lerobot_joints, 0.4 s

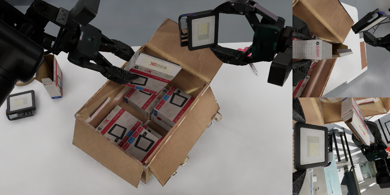R joints -36 -52 21 -79 8 -41 40, 593 -215 335, 56 78 -28, 36 7 93, 90. L joints -73 20 -61 -62 24 18 -78, 547 -41 261, -17 -78 -61, -97 22 -1, 37. Camera 156 -13 838, 48 -7 -88, -14 -99 0
{"right_j1.pos": -36.2, "right_j2.pos": -52.1, "right_j3.pos": 20.6, "right_j4.pos": -78.9, "right_j5.pos": 8.3, "right_j6.pos": -40.7, "right_j7.pos": 40.5, "right_grip.pos": 95, "left_j1.pos": -72.6, "left_j2.pos": 20.0, "left_j3.pos": -60.8, "left_j4.pos": -61.8, "left_j5.pos": 24.2, "left_j6.pos": 18.1, "left_j7.pos": -77.6, "left_grip.pos": 39}

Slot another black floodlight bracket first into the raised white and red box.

{"right_j1.pos": -40.2, "right_j2.pos": -55.0, "right_j3.pos": 21.7, "right_j4.pos": -93.3, "right_j5.pos": 17.5, "right_j6.pos": -30.4, "right_j7.pos": 47.2, "right_grip.pos": 76, "left_j1.pos": -72.6, "left_j2.pos": 20.0, "left_j3.pos": -60.8, "left_j4.pos": -61.8, "left_j5.pos": 24.2, "left_j6.pos": 18.1, "left_j7.pos": -77.6, "left_grip.pos": 21}
